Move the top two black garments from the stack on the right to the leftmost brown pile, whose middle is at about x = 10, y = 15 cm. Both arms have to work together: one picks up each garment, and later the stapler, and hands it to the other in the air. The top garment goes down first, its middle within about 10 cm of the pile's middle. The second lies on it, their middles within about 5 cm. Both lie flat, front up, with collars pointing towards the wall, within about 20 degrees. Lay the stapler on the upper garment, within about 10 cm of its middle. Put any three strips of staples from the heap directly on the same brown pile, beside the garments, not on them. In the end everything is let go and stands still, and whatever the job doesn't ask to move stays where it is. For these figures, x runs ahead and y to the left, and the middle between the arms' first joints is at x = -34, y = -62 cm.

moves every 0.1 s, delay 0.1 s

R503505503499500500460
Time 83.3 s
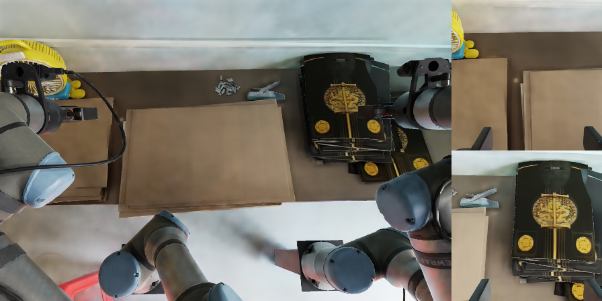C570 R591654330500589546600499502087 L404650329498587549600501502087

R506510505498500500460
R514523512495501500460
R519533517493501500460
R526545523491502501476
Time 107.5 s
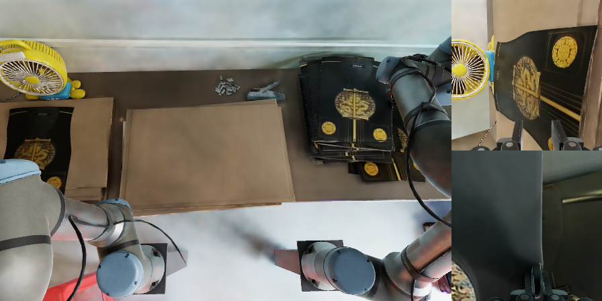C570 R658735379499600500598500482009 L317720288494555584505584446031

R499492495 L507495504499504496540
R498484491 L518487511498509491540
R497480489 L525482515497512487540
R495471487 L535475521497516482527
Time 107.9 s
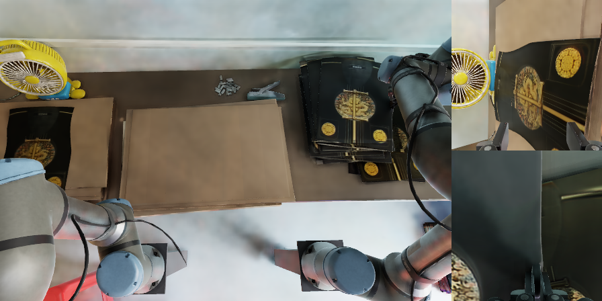C570 R657731378500600500598500482009 L321717290503556583507583444066

R493466487 L538473522497518480514
R488456487 L541471524496519479500
R484449488 L540471524496520479500
R476442491 L541471525495519478500
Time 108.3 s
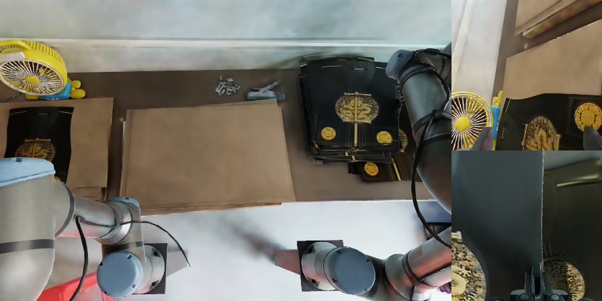C570 R655718372499600499598500481009 L334707299535554576514578438087

R473440494 L541472525496519478500
R465439499 L543473525495517479500
R461440501 L543474525495517480500
R454443504 L545475526494516481500
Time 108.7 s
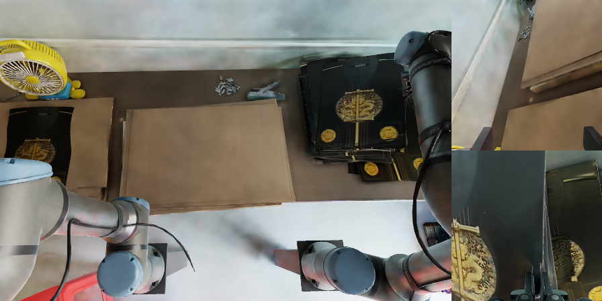C570 R646696370500600499598500481009 L349696308565545562518570431087

R451445505 L546476527494515482500
R446450507 L549478528492514483500
R443454508 L550479529492513484500
R441461509 L553482531490511486500
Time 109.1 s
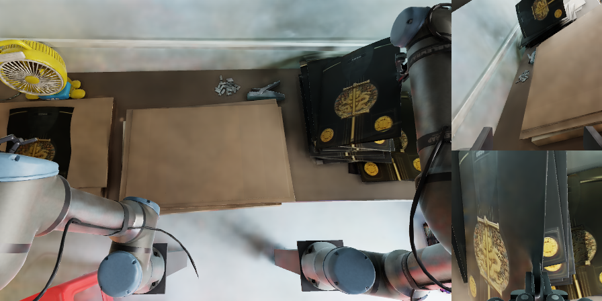C570 R629677371500600499598500481009 L366687318584532544519559422087

R441465509 L554483532490510487500
R442472509 L556486534489508489500
R443475508 L557487534489508489500
R445479508 L560489535488507491500
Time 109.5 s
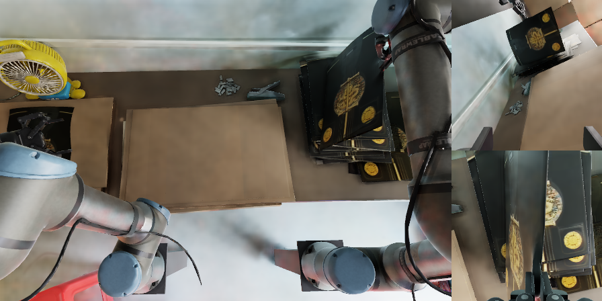C570 R608665374500600500598500481009 L386682330593523530517546413087

R446480507500500500492 L561489536487507491500
R447485505500503500492 L561489537487506492500
R447488503500506500492 L560489537487506491500
R447492501500511500492 L561489536487507492500
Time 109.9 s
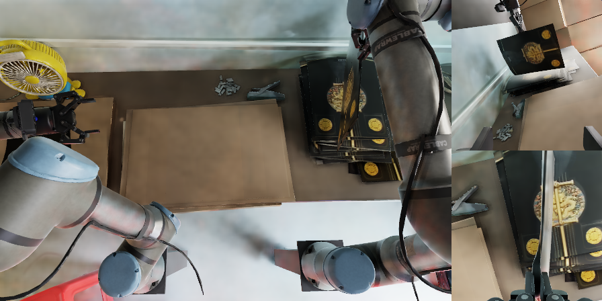C570 R590659376500600500598500479009 L408677344597516518513530406087

R446491500500513500492 L561490536487507492500
R444493498500517500492 L561490536487507492500
R443493497500520500492 L560490537487506491500
R441496496500525500492 L555491533488505492500
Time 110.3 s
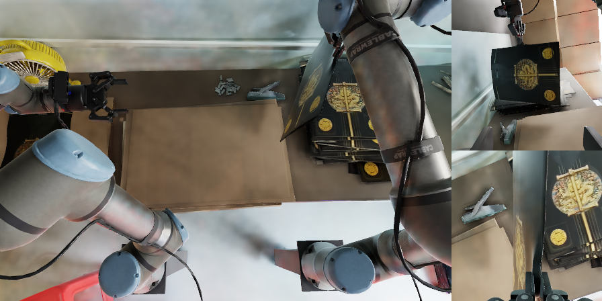C570 R571656376500600500592500461009 L430673357599508508507514401087

R439497495500527500492 L550492530489505493500
R437499495500529500492 L534495521492504495500
R436499495500530500492 L523496515495503497500
R437500495500531500492 L509499506
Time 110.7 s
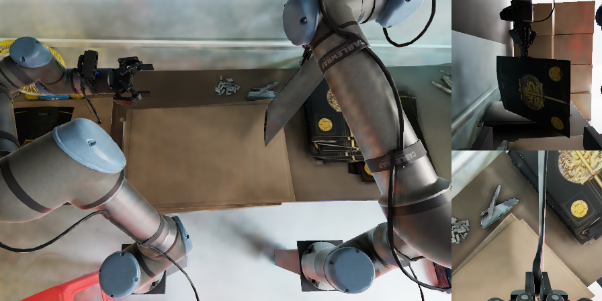C570 R550655374500600500573500432009 L446671367600501501501501400087

R437501494500531500492 L504500503
R437501494500531500492
R436501495500530500492
R443501496500527500492
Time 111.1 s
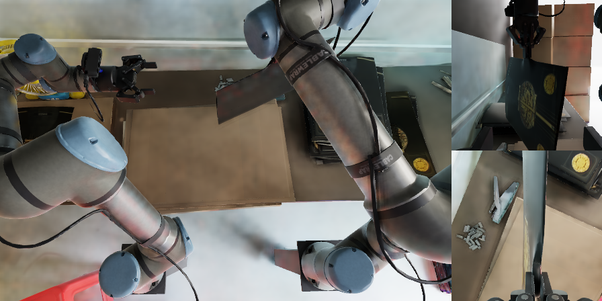C570 R528655371500600500541500409009 L447670368600500500500500400087

R449501496500524500492
R459501496500519500492
R463500496500517500492
R472501496500513500492
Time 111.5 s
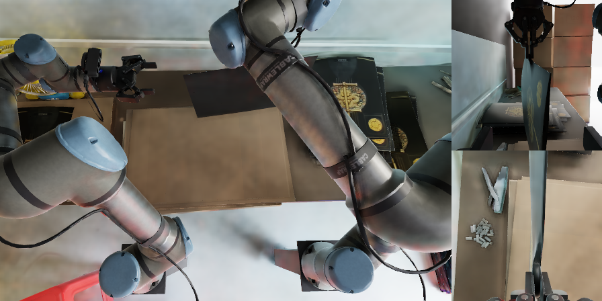C570 R512655370500600500512500401009 L447670368600500501501500400087

R476501497500511500492
R486501498500505500492
R492501499
R497501499
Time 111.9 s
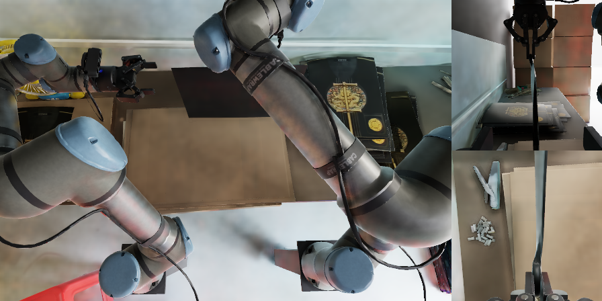C570 R505655369500600500500500400009 L447670368600500501501500400087

R497501499
R497500499
R497500499
R498501499
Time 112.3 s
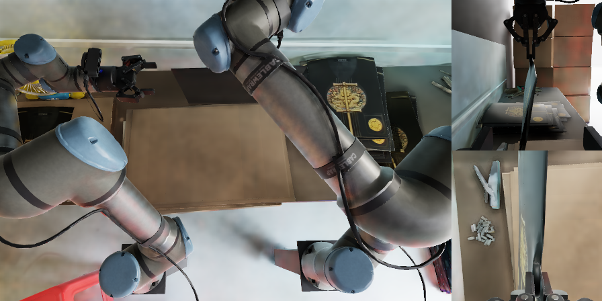C570 R505655369500600500500500400009 L447670368600500501501500400087

hold
hold
hold
hold
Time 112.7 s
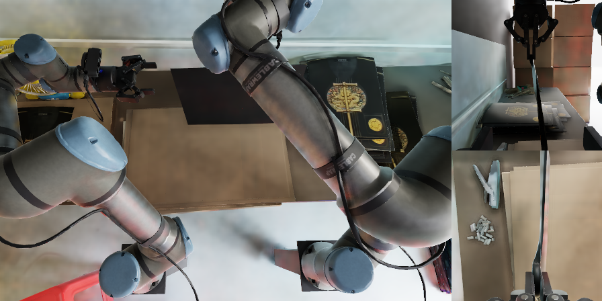C570 R504655369500600500501500400009 L447670368600500501501500400087

hold
hold
hold
hold
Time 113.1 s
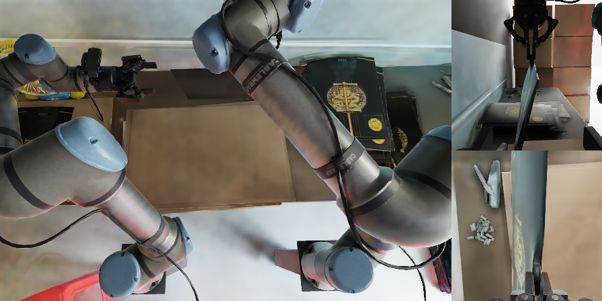C570 R504655369500600500501500400009 L447670368600500501501500400087

hold
L509503500
L518505500
L532512499
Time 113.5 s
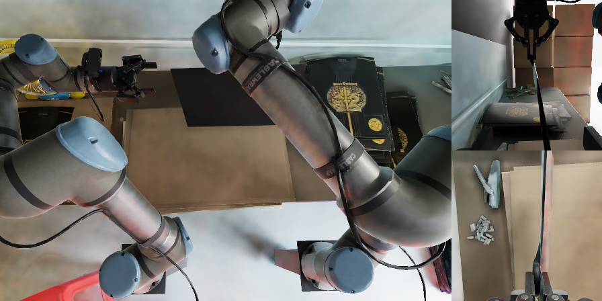C570 R504655369500600500501500400009 L449671368600500501501500400087

L538515499
L536524499
L529529499
L518538499
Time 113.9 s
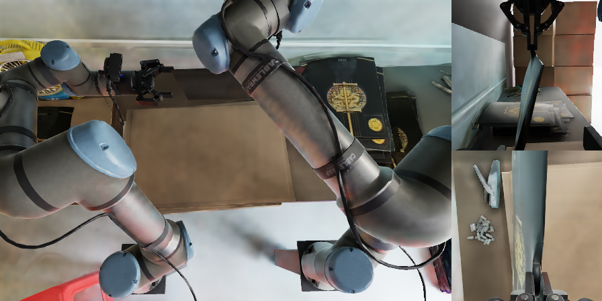C570 R504655369500600500501500400009 L461678369600500501501500400087

L512544499
L506539499
L504531499
L502516500
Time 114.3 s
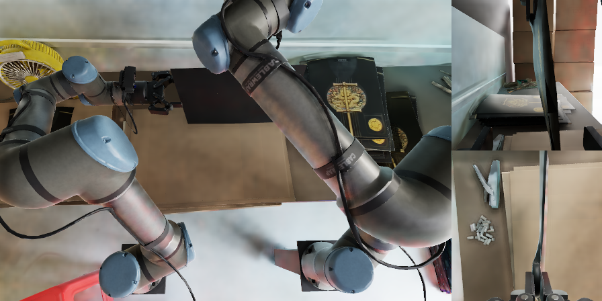C570 R504655369500600500501500400009 L464692368600500501501500400087

L502508500
hold
hold
hold
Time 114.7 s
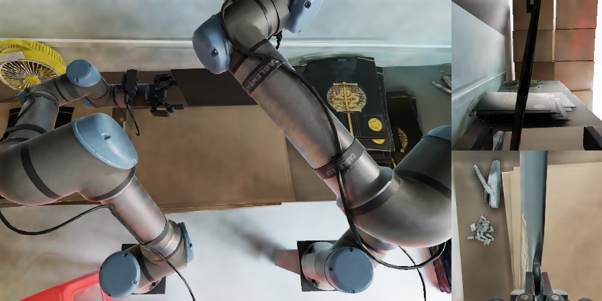C570 R504655369500600500501500400009 L465694369600500501501500400087

hold
hold
hold
L500500500500500500460
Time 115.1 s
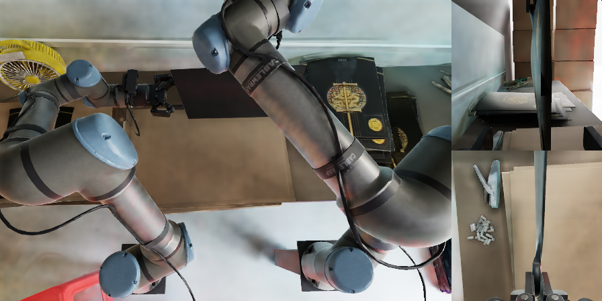C570 R504655369500600500501500400009 L465695368600500501501500400087

L500500500500500500460
L500500500500500500460
L500500500500500500460
L500500500500500500460
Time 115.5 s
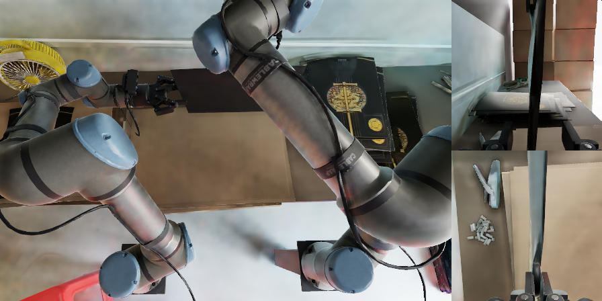C570 R504655369500600500501500400008 L465695368600500501501500400047

L500500500500500500460
L500500500500500500472
L500500500500500500488
L500500500500500500490
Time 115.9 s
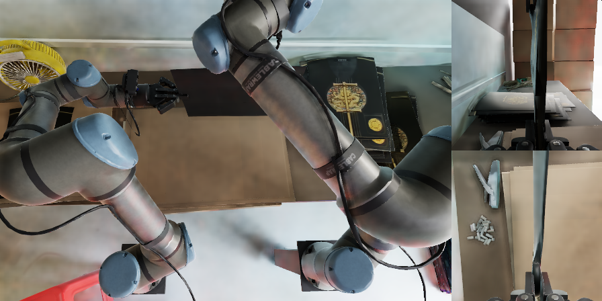C570 R504655369500600500501500400008 L465695368600500501501500400010

L500500500500500500490
L500500500500500500490
hold
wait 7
R500499500500500500540 L499500500
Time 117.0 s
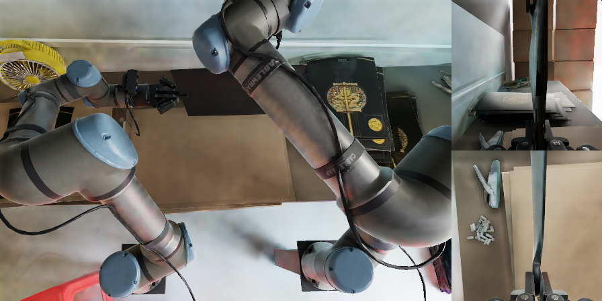C570 R504655369500600500501500400008 L465695368600500501501500400010

R500499500500500500540
R505496500500499500540 L494498496
R510494500500498500531 L488497493
R526489500500494500518 L471492484
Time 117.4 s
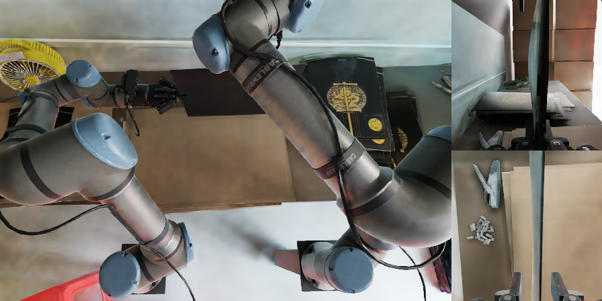C570 R505655369500600500502500400038 L464695368600500501501500400010

R540485501500492500505 L459489478501499500490
R556487501500486500500 L444486470504498501490
R562491502500482500500 L440486466507498502490
R563503504500480500500 L435486464513497504490
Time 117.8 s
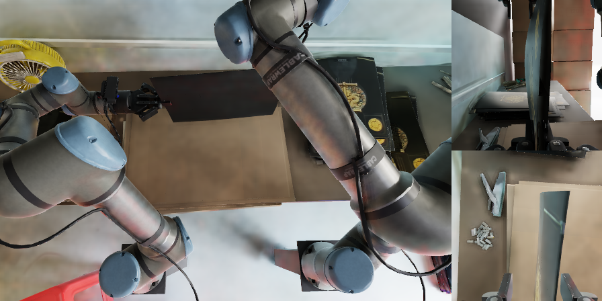C570 R518650369500600500515500401050 L449691359600500502502502400010

R559511506500482500500 L436488464516496505490
R547526510500489500500 L435490464522494506490
R538534514500494500500 L436492463524493507490
R524548518500502500500 L436492463528492508490
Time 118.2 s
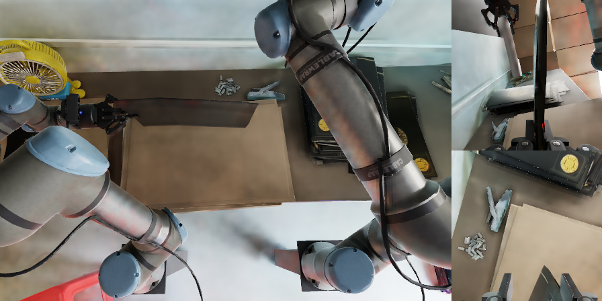C570 R537655372500600500535500406050 L426687346599506508507524403010

R518555521500506500500 L437492463528492508490
R511564524499511500500 L437493464529492509490
R510565525499512500500 L437493465528492509490
R508567526499513500500 L437494467526490510490
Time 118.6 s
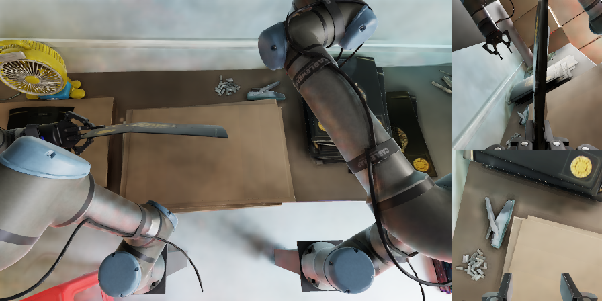C570 R543675379500600500528500404050 L403685332597511522512557419010

R508566525500512500500 L437495469524489510490
R508567526500512500500 L439497473521486511490
R509567525500512499500 L440498476519485512490
R509567525500513499500 L440500480516482513490
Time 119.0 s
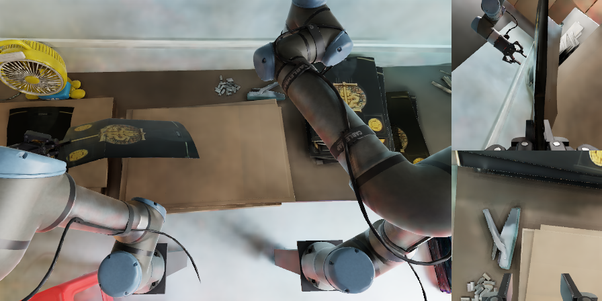C570 R544699388499600500513500401050 L380683321591515540513579441010

R508567525500513500500 L440501482514480513490
R508561523500512500500 L441503485511478513490
R508555521499510500500 L443504487509477513490
R507538514499507500500 L443506490507475513490
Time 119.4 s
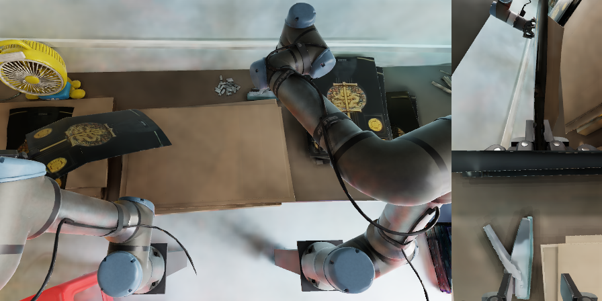C570 R545722397500600500499500400050 L359684315575520564512590458010

R506527510500505500500 L443506491506473513490
R504511505 L443507492505472513490
R504507502 L443507492505472513490
R504502500 L444508492504473513490
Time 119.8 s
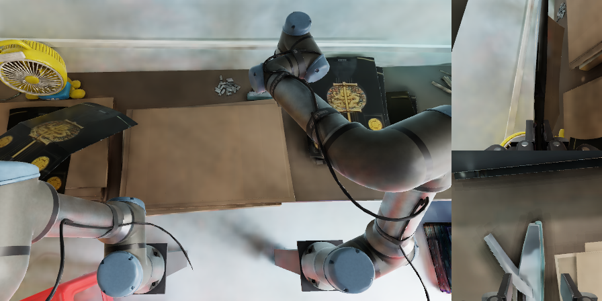C570 R546730400500600501494500400050 L338687311545525586509594468010

R504501500 L446508492504473512490
R503501501 L452513491503476511490
L457517490503478509490
L467527488501484507490
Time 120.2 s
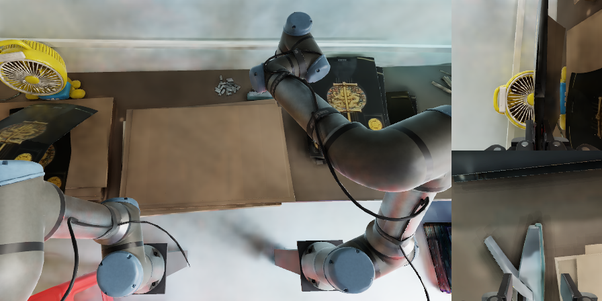C570 R547731400500600500493500400050 L319691308512525596504597474010

L475533487500487505490
L486543485498493503490
L491547485498496502490
L496550485497499501490
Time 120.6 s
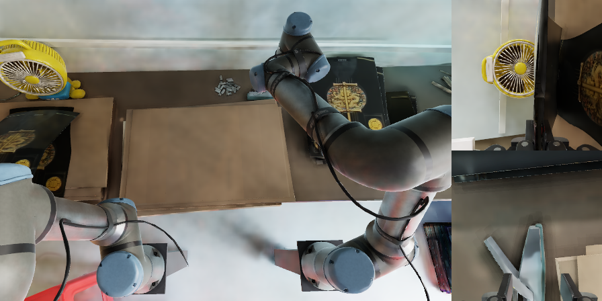C570 R547731400500600500493500400050 L311704303496526597502597474010

L499550486
L500546487497500500490
L500542489
L500536491
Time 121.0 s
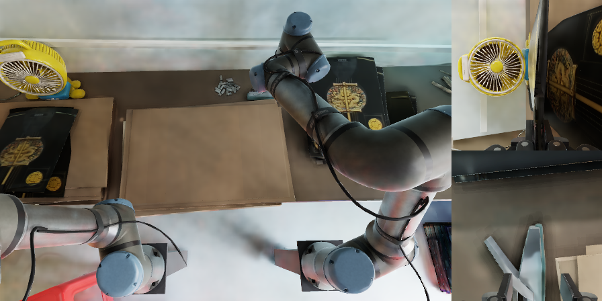C570 R547731400500600500493500400050 L310721298495529596501596471010

L500533492499500500490
L500527493
L500524494
L500517496499500500490
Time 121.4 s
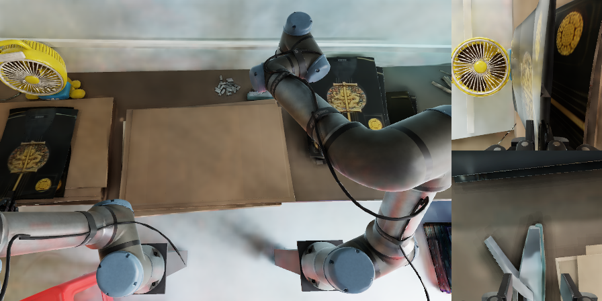C570 R547731400500600500493500400050 L310733296495530595501595470010

L500512497
L500505499
L500502499
hold
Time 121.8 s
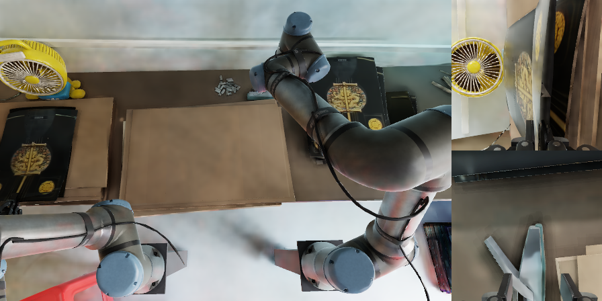C570 R547731400500600500493500400050 L311737295495531595501595469010

hold
hold
hold
R504507499 L500500500500500500522
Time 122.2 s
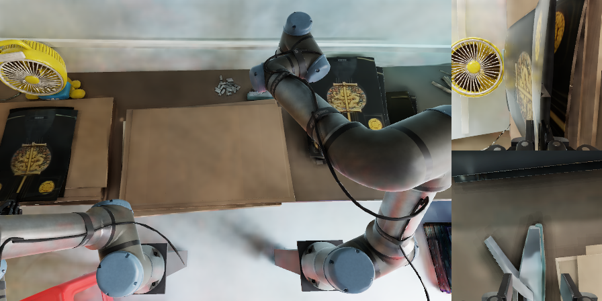C570 R547731400500600500493500400050 L311737295496531595501595469010

R508514499 L500500500500500500522
R514526499 L500501497494500500522
R516533499 L500501493489500499510
R514535499 L500502485483499499500
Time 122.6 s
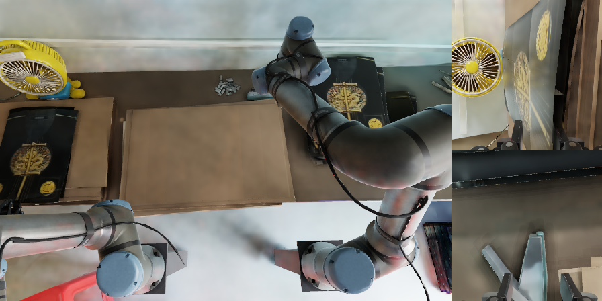C570 R550736400500600500493500400050 L310737294496534594502594466032

R509531499 L501501480481500499500
R504525499 L503495475485500500500
R501522499 L504488473490500500500
R500517499 L509470478497500500500
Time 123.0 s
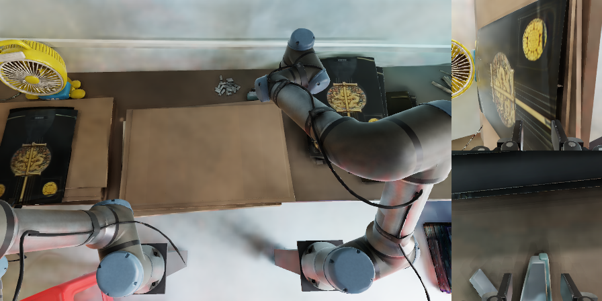C570 R553747400500600500493500400050 L311737287496553585503585447031

R500515499 L513456484
R500510499 L514452493
R500508499 L512459497
R500504500 L507477500
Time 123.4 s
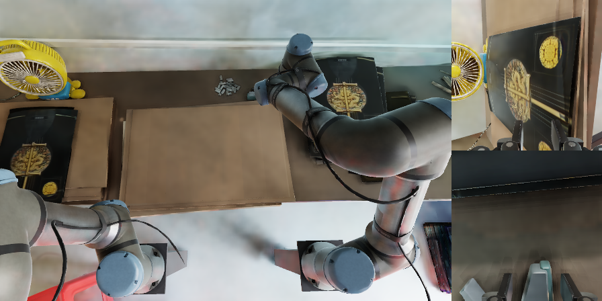C570 R554751400500600500493500400050 L316723282496554584503584446031

R500503499 L503490500
hold
hold
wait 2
R499501500500500500460
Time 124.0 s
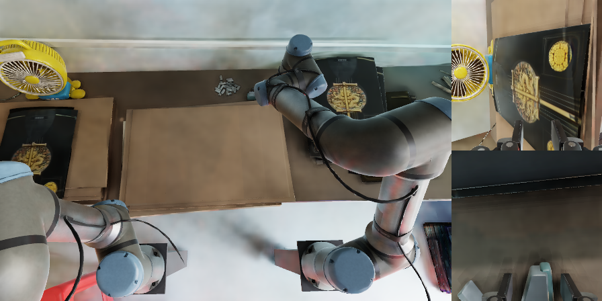C570 R554752400500600500493500400050 L317719282496554584503584446031

R499500500500500500460
R499500500500500500460
R500500500500500500465
R500500500500500500472
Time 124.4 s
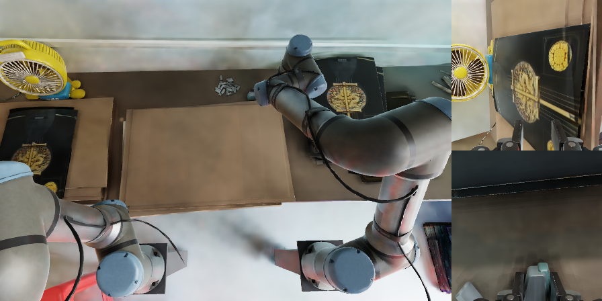C570 R554752400500600500493500400028 L317719282496554584503584446031

R500500500500500500472
R500500500500500500472
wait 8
R500495500 L505497503499501499540
R500490500 L510494507497503497540
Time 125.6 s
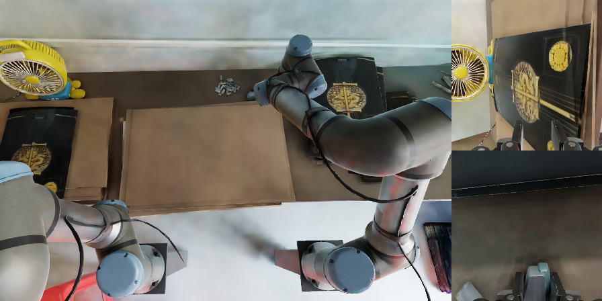C570 R554752400500600500493500400028 L317719282496554584503584446032

R499475500 L525486518494508491540
R499462501 L534479526492512487533
R496449500 L547472535490516483520
R493444499 L552469538489517482507
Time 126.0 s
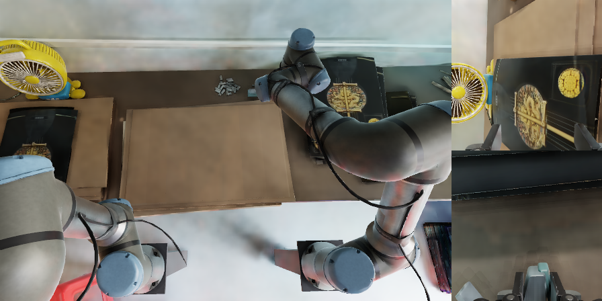C570 R554743399500600500493500400028 L326713289512559580507579440076

R481447494 L557469541489518481500
R470453491 L557470541489517482500
R454465484500498500490 L557473541488516483500
R445471481 L557475541488515484500
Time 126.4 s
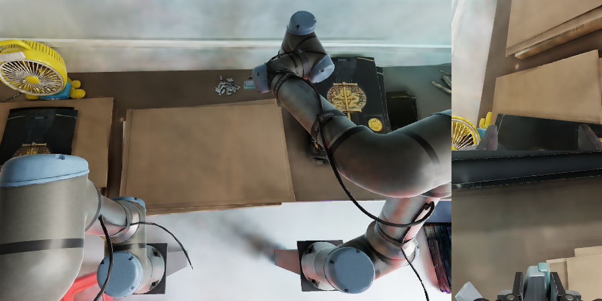C570 R547726397500600500493500400028 L346703304543563565510568428079

R435479476500497500490 L558481541488513486500
R431482475 L559484540488511488500
R428484474500497500490 L561490540487508490500
R427485474501497500490 L562492540487507492500
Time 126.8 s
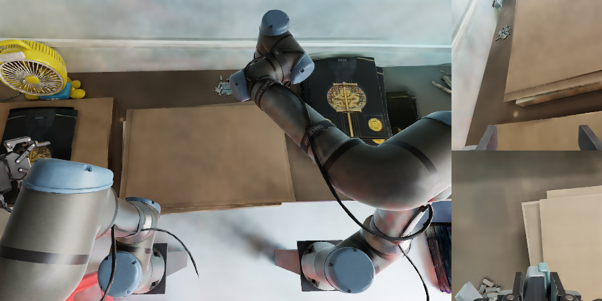C570 R525719388500600499495499400028 L368696320563562548509555417079

R427485473501497500490 L563497541487505494500
R427485473501497500490 L562499541488504496500
R434486475 L563502541488503497500
R440488478500497500490 L564503540488503498500
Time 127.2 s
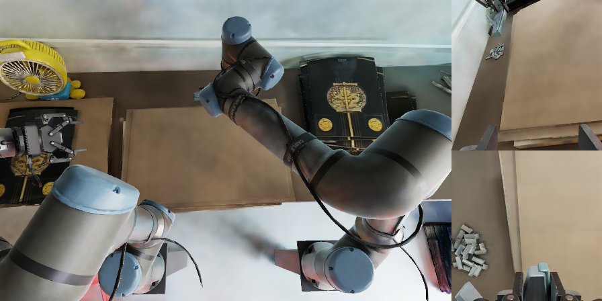C570 R499714378500600500499500400028 L390695335570563533507540409079

R458493484 L564504540487503498500
R470494489 L564504540487502498500
R487497495 L563505541487502498500
R493498497 L564505541488502498500
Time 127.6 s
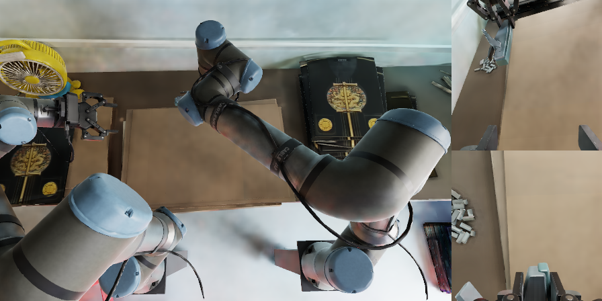C570 R485711373500600500500500400028 L413697350573565520505525403079

L563504541488503498500
L564504541487502498500
L558503538488502498500
L552503534490502498500
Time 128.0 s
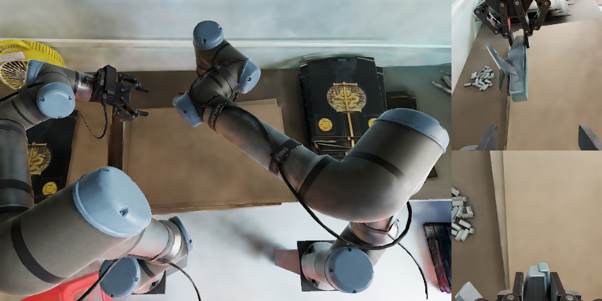C570 R485711373500600500500500400028 L436699365575565508503509400079

L536502523493502499500
L524502516495501499500
L509500507
L503499504
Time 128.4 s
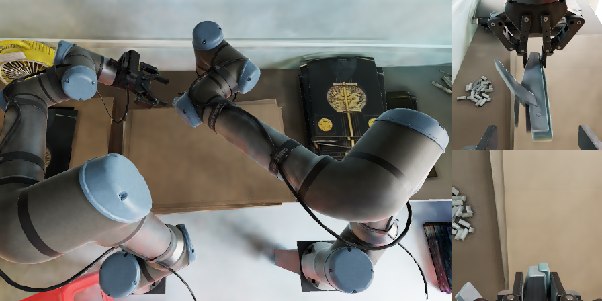C570 R484711372500600500501500400028 L449700373577564501501500400079

hold
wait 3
L506505500
L512510500
L523520499
